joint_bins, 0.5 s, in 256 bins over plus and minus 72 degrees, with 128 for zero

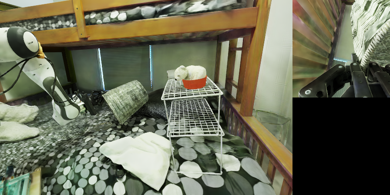R joints 65 42 -7 -111 -132 95 68, 526 -540 290, 18 -95 27, -2 -28 -96, 11. Camera -491 -251 553, 82 -50 -29, -54 -84 -6

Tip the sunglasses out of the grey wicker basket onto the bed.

128 128 129 128 128 128 128 0
